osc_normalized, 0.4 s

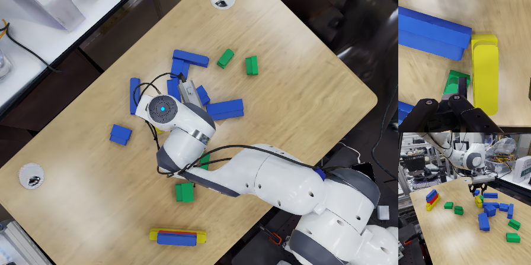R 667 94 106, 1 0 -100, -92 40 -1, 60. Camera 520 119 1339, 5 -5 -100, -71 -70 0

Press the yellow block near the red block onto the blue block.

[-0.001, -0.002, -0.003, 0.006, 0.001, 0.005, -0.36]
